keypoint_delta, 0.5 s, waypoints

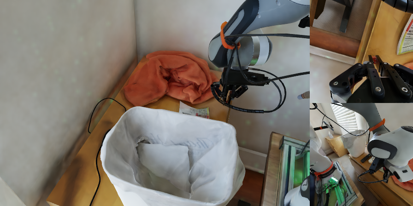R 285 708 706, -1 99 -13, -100 0 8, 14. Camera 744, 0 71 70, 100 0 0

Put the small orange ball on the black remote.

R501475496485499499512499497
